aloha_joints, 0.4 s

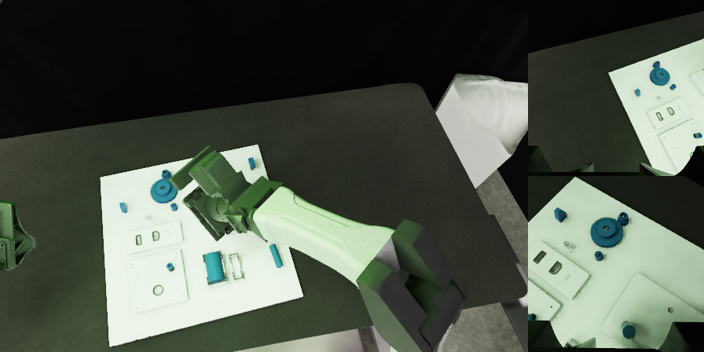R joints 37 107 78 -24 0 0, 360 21 80, 48 36 -80, 60 -80 0, 37. L joints 28 84 80 -54 32 38, 327 350 208, 64 -25 -72, -34 -94 2, 51. Camera 14 -4 827, 50 -9 -86, -19 -98 0
[0.492, 1.466, 1.400, -0.945, 0.556, 0.671, 0.69, 0.652, 1.868, 1.355, -0.416, 0.009, 0.002, 0.51]

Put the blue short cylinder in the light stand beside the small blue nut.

[0.492, 1.466, 1.400, -0.945, 0.556, 0.671, 0.68, 0.609, 1.901, 1.372, -0.380, 0.008, -0.001, 0.51]
